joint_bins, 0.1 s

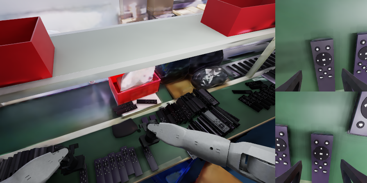R joints -43 -27 82 79 -107 -51 -45, 495 1 69, -1 13 -99, 42 -90 -12, 59. L joints -3 61 -35 -99 113 41 -48, 362 381 71, 2 -6 -100, 24 -97 6, 59. Torso joints -68. Base. Camera 159 62 906, 69 0 -73, 0 -100 0

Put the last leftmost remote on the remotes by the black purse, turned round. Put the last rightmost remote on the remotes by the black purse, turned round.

127 130 129 128 122 130 118 169 134 128 116 128 136 122 122 170 128 128 128 128
